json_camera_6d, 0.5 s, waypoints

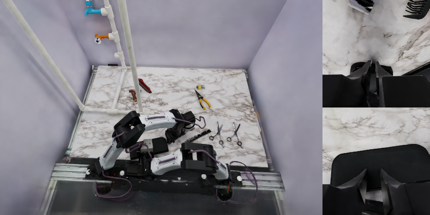R -84 229 982, -10 -59 80, 99 -7 7, 26. L 51 194 1030, 4 52 85, 54 71 -46, 9. Camera 999, -1 -52 -85
{"right": {"position": [-0.084, 0.229, 0.982], "rotation": [-0.015, -0.808, -0.590, 0.995, -0.072, 0.074], "gripper": 0.026}, "left": {"position": [0.051, 0.194, 1.030], "rotation": [0.842, -0.479, 0.250, 0.538, 0.709, -0.456], "gripper": 0.009}}

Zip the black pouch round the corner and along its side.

{"right": {"position": [-0.080, 0.248, 0.993], "rotation": [-0.060, -0.847, -0.529, 0.992, -0.109, 0.062], "gripper": 0.026}, "left": {"position": [0.032, 0.182, 1.041], "rotation": [0.503, -0.736, 0.453, 0.864, 0.425, -0.269], "gripper": 0.000}}
